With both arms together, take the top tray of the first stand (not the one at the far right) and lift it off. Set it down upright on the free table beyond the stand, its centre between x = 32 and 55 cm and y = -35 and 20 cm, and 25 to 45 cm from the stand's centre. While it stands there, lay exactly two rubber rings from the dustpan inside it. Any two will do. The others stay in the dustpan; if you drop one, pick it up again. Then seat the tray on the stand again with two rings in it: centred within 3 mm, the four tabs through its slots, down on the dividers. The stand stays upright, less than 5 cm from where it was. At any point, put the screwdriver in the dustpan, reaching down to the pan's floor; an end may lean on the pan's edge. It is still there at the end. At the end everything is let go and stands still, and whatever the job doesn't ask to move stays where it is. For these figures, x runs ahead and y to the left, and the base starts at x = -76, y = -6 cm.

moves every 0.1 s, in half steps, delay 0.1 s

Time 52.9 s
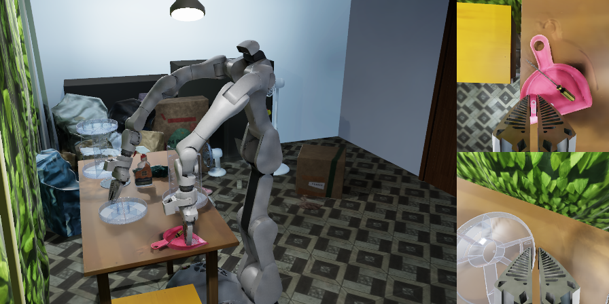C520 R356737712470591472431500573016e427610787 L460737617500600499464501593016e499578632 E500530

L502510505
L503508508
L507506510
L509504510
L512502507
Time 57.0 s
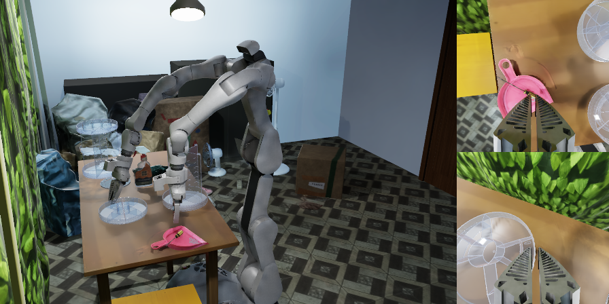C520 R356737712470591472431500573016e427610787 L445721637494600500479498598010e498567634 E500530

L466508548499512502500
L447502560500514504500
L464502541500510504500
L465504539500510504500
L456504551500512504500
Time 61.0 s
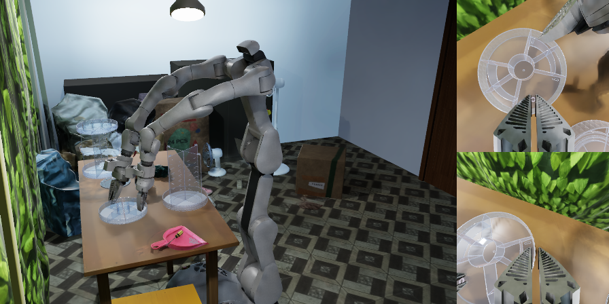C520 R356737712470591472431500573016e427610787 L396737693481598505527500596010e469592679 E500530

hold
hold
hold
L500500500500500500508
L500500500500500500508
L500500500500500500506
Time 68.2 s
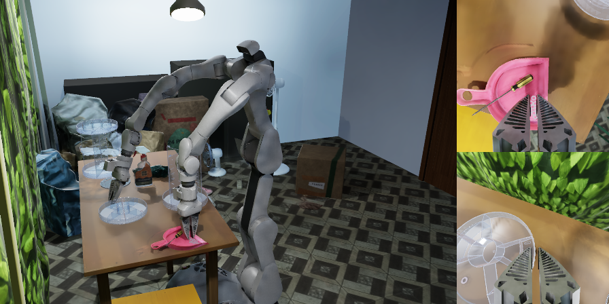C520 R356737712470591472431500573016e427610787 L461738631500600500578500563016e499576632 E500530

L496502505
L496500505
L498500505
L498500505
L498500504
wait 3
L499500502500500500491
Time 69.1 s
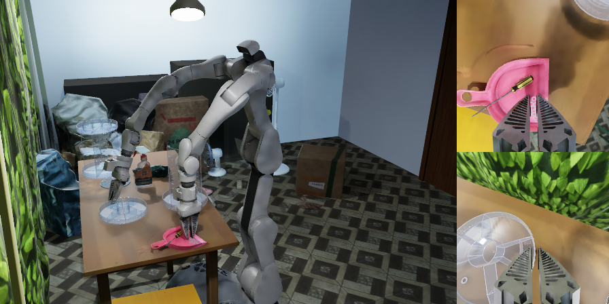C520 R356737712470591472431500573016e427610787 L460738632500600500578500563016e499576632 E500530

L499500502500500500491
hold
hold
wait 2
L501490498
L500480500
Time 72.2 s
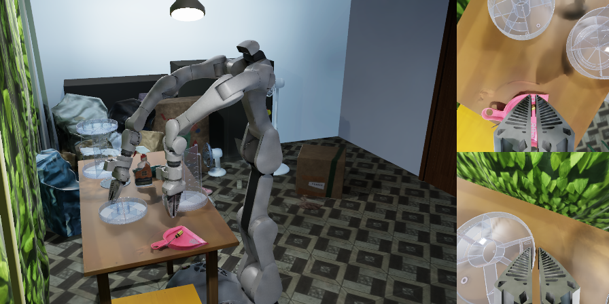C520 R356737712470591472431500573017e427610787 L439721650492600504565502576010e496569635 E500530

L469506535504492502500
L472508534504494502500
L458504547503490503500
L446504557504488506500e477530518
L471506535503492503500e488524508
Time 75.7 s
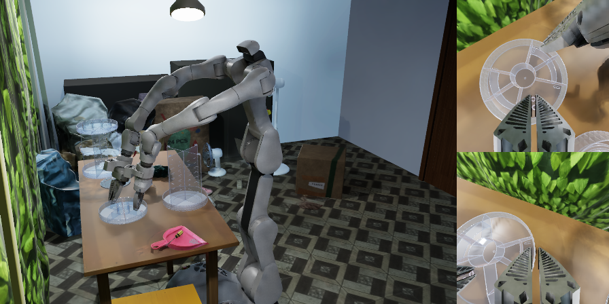C520 R356737712470591472431500573017e427610787 L391736694473596507527500596010e472598670 E500530

L499504506
L499504506
L500502504
hold
hold
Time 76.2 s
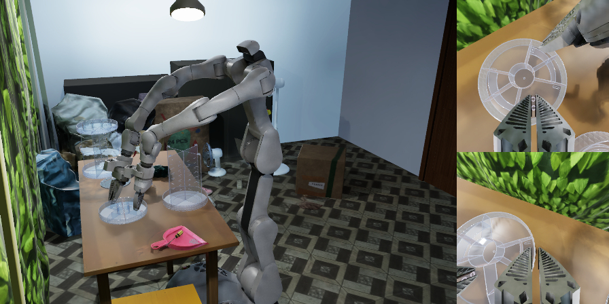C520 R356737712470591472431500573017e427610787 L391737695473596507527500596010e472598671 E500530

L500500500500500500509
L500500500500500500509
L500500500500500500507
hold
hold
hold
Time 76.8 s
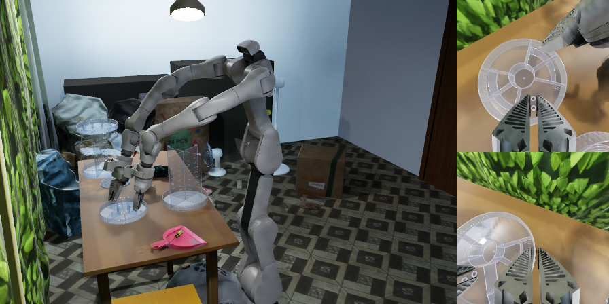C520 R356737712470591472431500573017e427610787 L391737695473596507527500596017e472597670 E500530

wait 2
L500480500
L500462500
L490438487
L485428474501496503500
L486448476e510476463
L479474458503492508500
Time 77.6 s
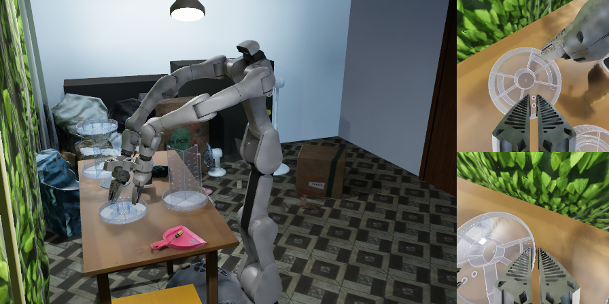C520 R356737712470591472431500573017e427610787 L390727694472596508526500597017e473593664 E500530

L472490440505486513500
L473494438507484514500
L471496437507484514500
L466498433507484514500
L466500433507484514500
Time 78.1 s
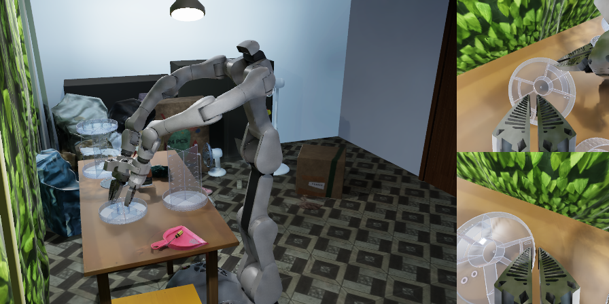C520 R356737712470591472431500573017e427610787 L383724681461592509516497599017e479593654 E500530

L465506435509482515500
L469512436509480515500
L475514443507484514500
R500498500 L485524465503492508500
L495532482
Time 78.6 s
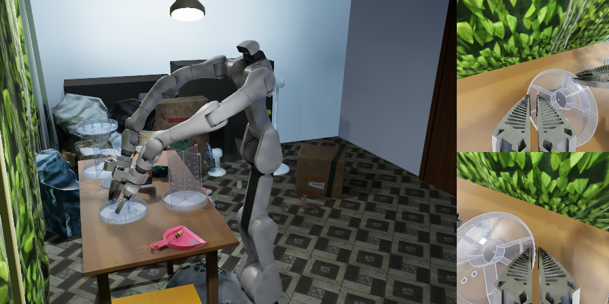C520 R356737712470591472431500573017e427610787 L375726667449586508503492600017e483598650 E500530

R499496502 L498530495e497526516
R497496501500502500500 L499528497
R496494500 L504526502
R496496498 L504520502
R496494498 L500516500
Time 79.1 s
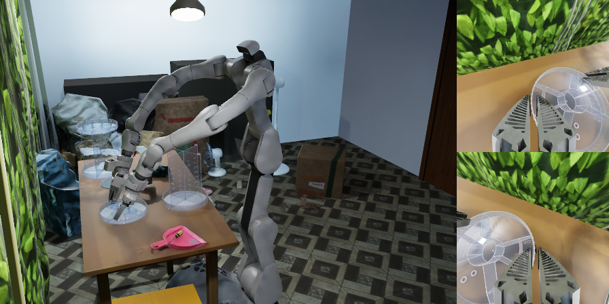C520 R356737713470591472431499573017e427610787 L374732665449585508502492600017e482603653 E500530

R499494497 L499514497
R497494497498502499500 L500512500
R499496497 L500512500
L500512500
R499498502500502500484 L500508500500500500483
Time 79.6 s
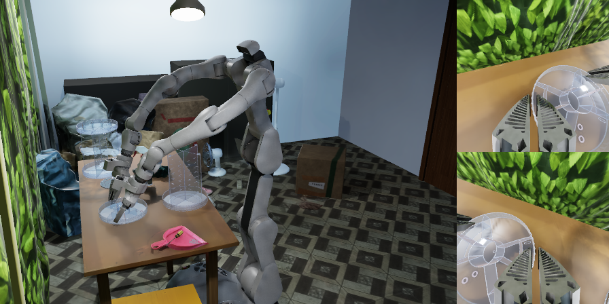C520 R356736712470591472432500573017e427609787 L374735664449585508502492600017e481604655 E500530

R500500500500502500483 L500502500500500500483
L501500498500500500495
L501500498500500500495
L500500500500500500495
hold
R500492500 L500492500
R499482502 L500484500
R497468501 L500470500
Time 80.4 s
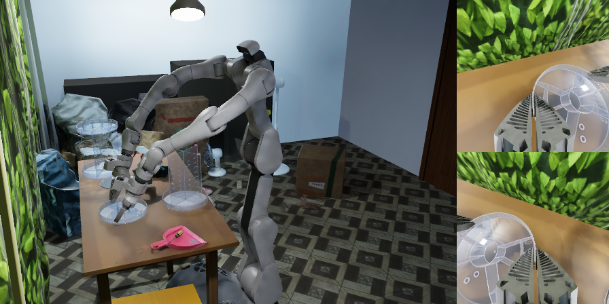C520 R356735713470591472432500574005e427608788 L374735664448585508502492600006e481604655 E500530

R494460499 L499460497
R494444499 L499444497
R494430499 L499430497
R492406499 L497406497
R492390499 L497390497
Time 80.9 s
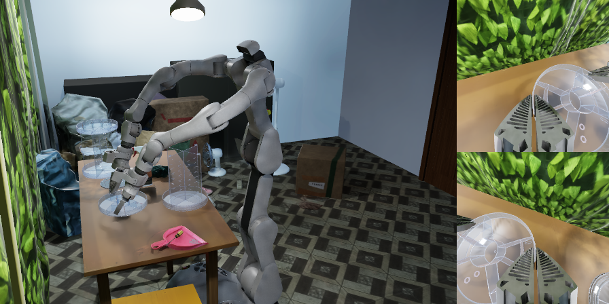C520 R357723713470591473433500574005e423599792 L374723665449585508502492600006e485598648 E500530

R489380500e488442538 L495380498
R489380500e493450536 L495380498e526456466
R491386505 L497380501e524462469
R494386504 L504388502
R495382502 L504386502
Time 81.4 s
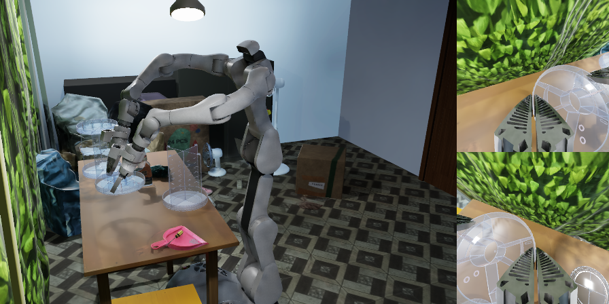C520 R357696712471591472433501574005e421585800 L374695664448585508502492600006e490586639 E500530

R492378499 L501380498
R503380503e503456528 L514384504
R516384509e506460536 L525386509
R546410525 L550404520e542480470
R565420531 L569416528e555488465
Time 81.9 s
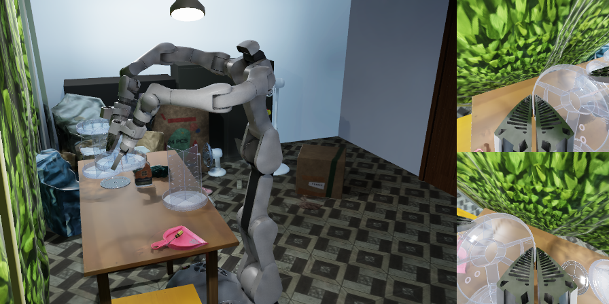C520 R360669714470591473433500574005e422573806 L377668665448585507501492600006e496575634 E500530

R569448532 L578456532
R564470528499502502496 L571478527501504498495
R560482527 L564484524
R534488517e511502533 L539490515
R536494518497504501496e511504533 L541494516
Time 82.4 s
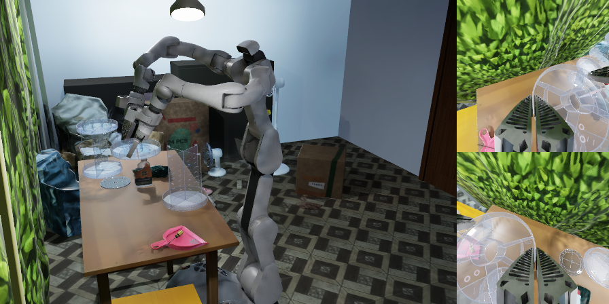C520 R377659721470591473433500574005e425567820 L394659672449586508504492600006e508573627 E500530

R553500523 L558498523
R564500528 L569500526e549484482
R538498517 L543498517e533478490
R537496516 L540490513499502502495
R551498523e519486532 L552490521
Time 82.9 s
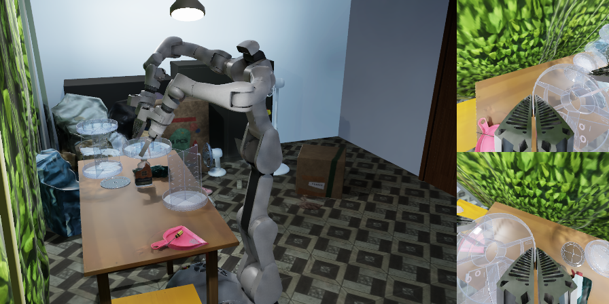C520 R389659725470591473434500575005e429567828 L406659677449586508504492600006e516572624 E500530

R566500529500502500496e523482536 L567496527
R535492515 L541498516
R537492514 L544500515e531482494
R554498522499504502496 L558500521503502499495e540480494
R565498526e526486531 L564490524
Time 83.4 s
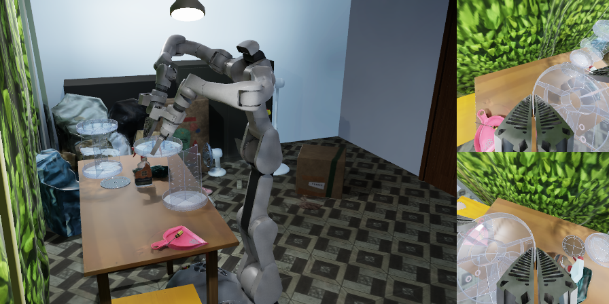C520 R403659731470591473434500575005e433565835 L419660682449586509505492600006e524570622 E500530

R538498517e519472517 L539492515
R534488513 L541496516
R547490518 L555498520
R556498522 L560500522500502500495
R541498516e516480514 L546500516e529486499
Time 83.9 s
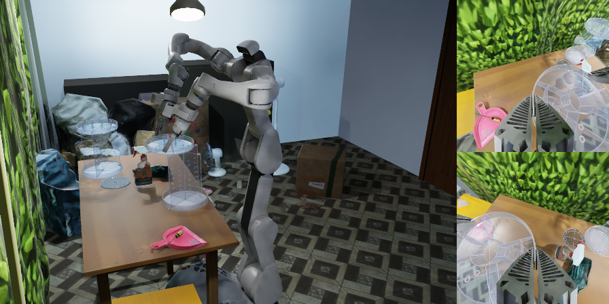C520 R416659736469591473435500576005e437563840 L431658687449585510506492600006e532569621 E500530

R532502512e515470506 L536506512e520486500
R519494506498502504497 L523496508
R519500506 L521498507
R516504507 L521502507
R513504506e508466497 L519504506
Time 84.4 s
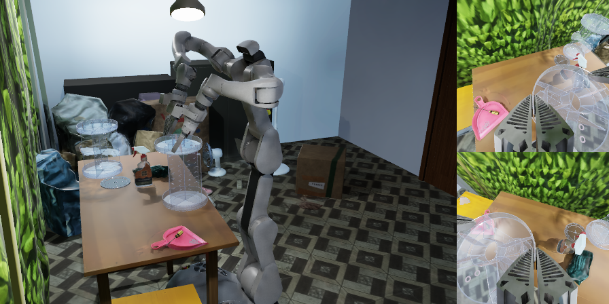C520 R425660740469591474436501577004e440561843 L440660691449586510507492599006e538568621 E500530

R511502505e508452492 L515504505
R499494502 L511504505
R504498502 L512504503
R507500503e506464492 L514504504e504490502
R505500502e506452487 L514504504e504488502
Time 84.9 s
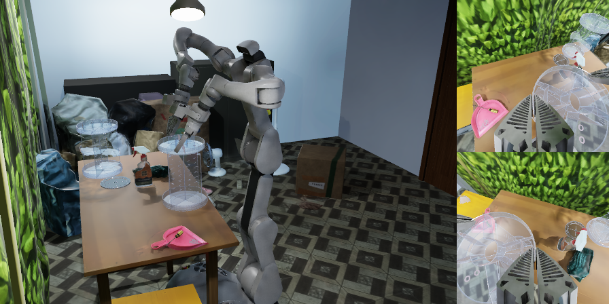C520 R429662741470592474436501577004e441556843 L443661692449586511506491599006e540568621 E500530

R497494501 L502492501
L500494500
Re501488494
Re501488494
hold
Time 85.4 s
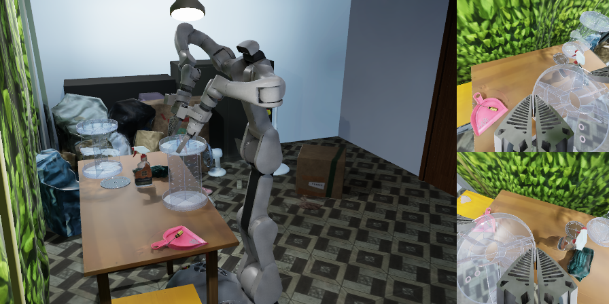C520 R429661741469591473436500577005e443550841 L445662692449586510506492599006e540567621 E500530

hold
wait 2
R502504501498502499496 L502500501498502499495
R504508502496504498496 L503500499496504498495
R502506501e505484498
R498504499e502476490 L503504499
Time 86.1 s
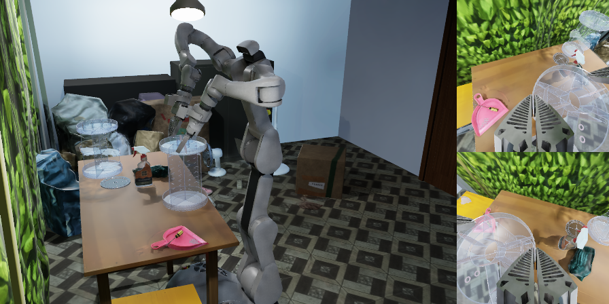C520 R430662742469591473437502578005e443549842 L445661692449586510507493599006e539566621 E500530

R496504500 L502506501
R497506501 L502508501e490488502
R497508501 L502510501e490488502
R496504500e500488491 L493494497
R497504501e501486494 L495496498
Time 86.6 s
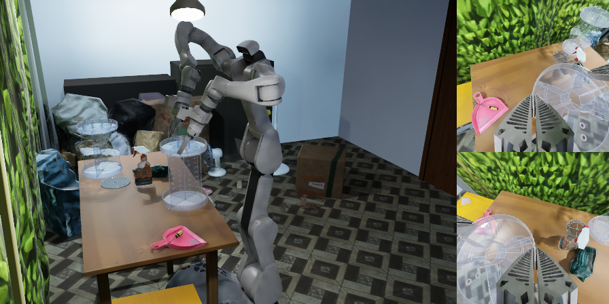C520 R430663741469591472437502578005e443547840 L446663693451586510508493599006e539565621 E500530

L496498500
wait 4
R499502502
L500502500
R499504502 L500504500
R499506502 L500506500
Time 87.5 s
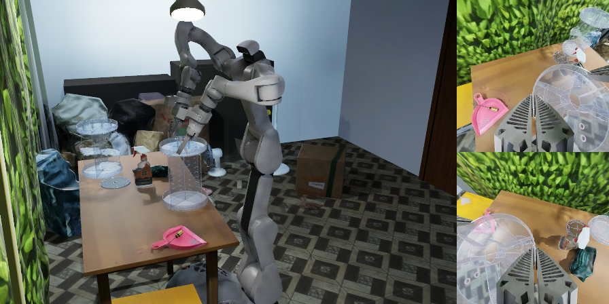C520 R430664741469591472437502578005e443545839 L445663692450586510508493599006e538565621 E500530

R501506503e500488491 L502506501e493488501
R504508502e499486488 L504508502e490486502
R498506499 L495498498
R499508502 L496502498
R502506501
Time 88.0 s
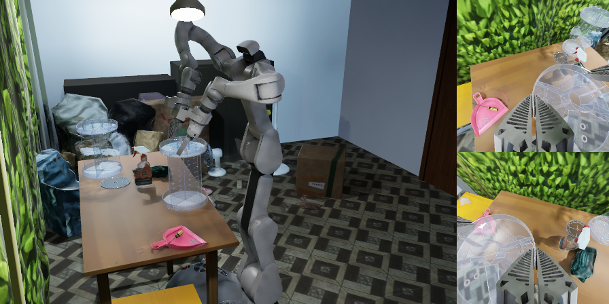C520 R430665741469591472437502578005e443544838 L445664693450586510508493599006e538563622 E500530

R502504501
hold
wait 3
R502504501 L501504498
R500504500 L501504498
R500506500 L502506501e492484503
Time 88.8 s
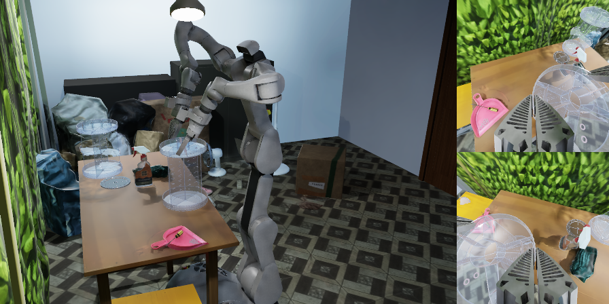C520 R430665742469591472437502578005e442544838 L445665693450586510508493599006e537563622 E500530

R500506500 L502506501e492482503
Re499492493 L495492498
Re501490494 L496494498
hold
hold
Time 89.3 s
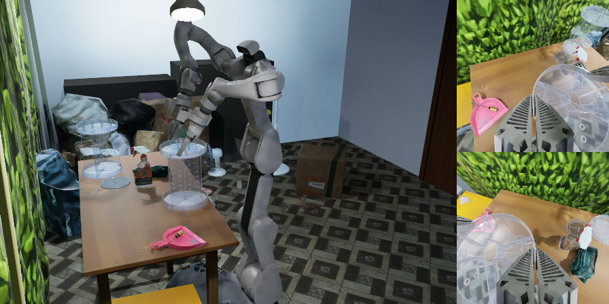C520 R430666741469591472437502578005e442543837 L445666692450586510508493599006e537561622 E500530

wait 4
L500502500
R500502500 L500504500
hold
Le492484503
R500500500500500500514 L502502501500500500514e492484503
R500500500500500500514 L498496499498500499513
R500500500500500500512 L498498499498500499511
L496498498
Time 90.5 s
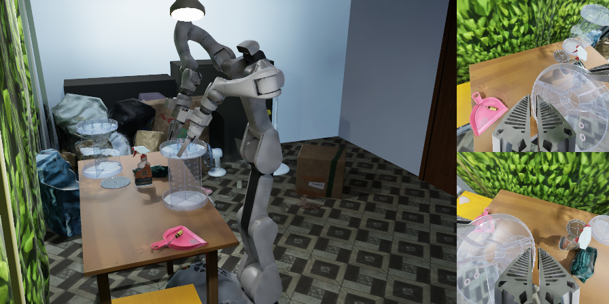C520 R430666742469591473437502578016e442543836 L445666693450586510508493599016e536559623 E500530

hold
hold
hold
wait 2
R502488501 L500488500
R502476501 L500476500
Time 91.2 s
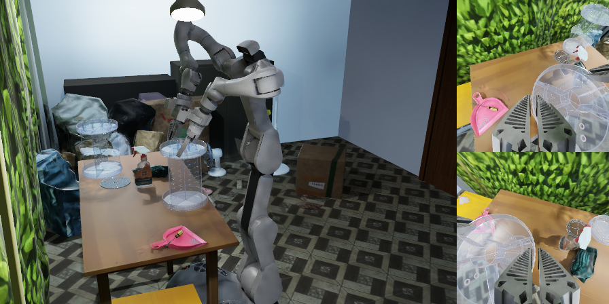C520 R429666742468591473437502578016e442543837 L445666693451586509508494599016e536558623 E500530

R500462500 L496460498
R499452497 L496450498e519458511
R491446500 L496448489e530458511
R486448507 L489446480
R479452517 L491450470
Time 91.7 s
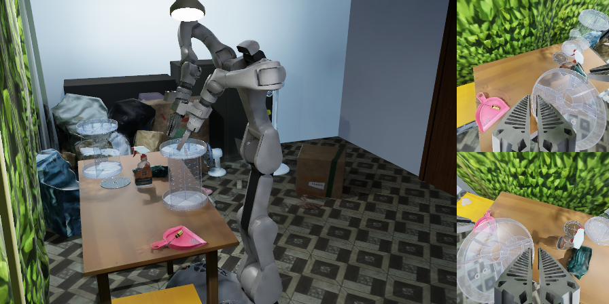C520 R429657743469591473437502578016e448540841 L446656692451587509508494599016e539552624 E500530

R477452523 L495452463
R484466512 L495468476
R491482500 L495486491e515490505
R501496498 L499496502e505488504
L494492499
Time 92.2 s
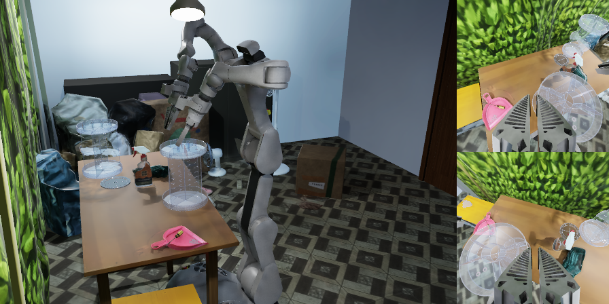C520 R425650747468591473437501578016e455539847 L446650687451587510508493599016e546551625 E500530

L494494499
hold
hold
hold
hold
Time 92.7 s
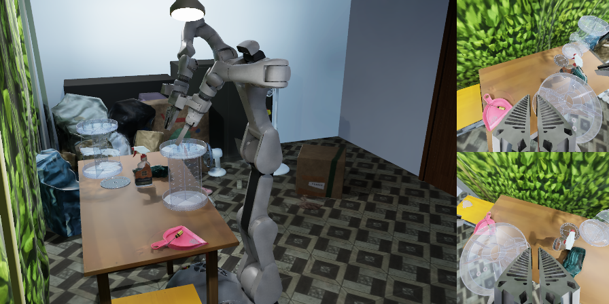C520 R426650747468591473437501578016e455539848 L445649687451586509508494599016e546550625 E500530

hold
hold
hold
hold
hold
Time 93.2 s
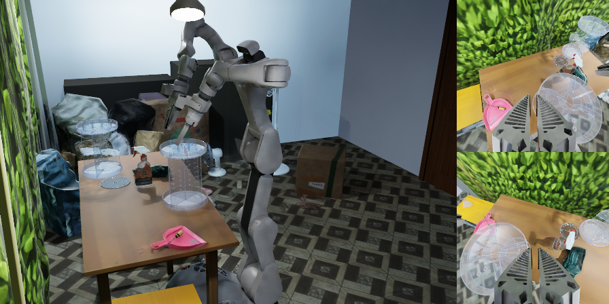C520 R426650747468591473437502578016e455539848 L445649687450586509508494599016e546550625 E500530

hold
hold
hold
hold
hold
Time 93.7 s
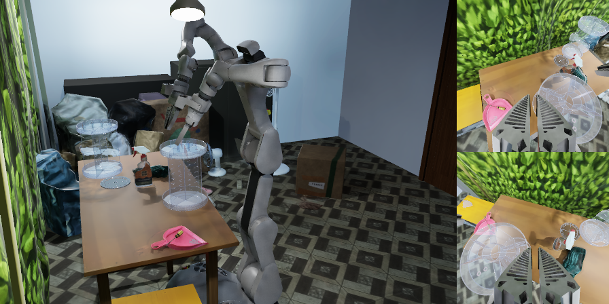C520 R426650747468591473437502578016e455539848 L445649687450586509508494599016e546550625 E500530

done
